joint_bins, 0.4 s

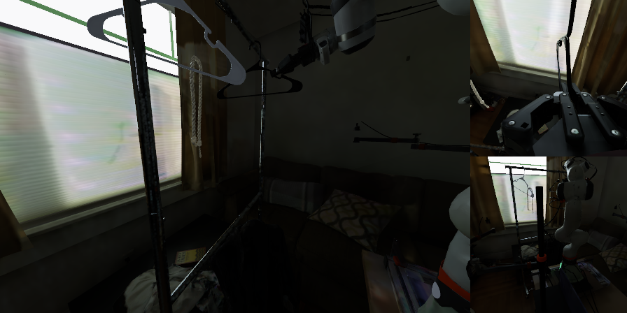R joints -33 -24 2 -107 56 128 118, 552 -166 1047, 90 21 -37, 23 -97 1, 7. Camera 266 506 802, 59 -79 -18, -80 -60 0

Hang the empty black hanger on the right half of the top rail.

130 127 127 127 127 129 128 0
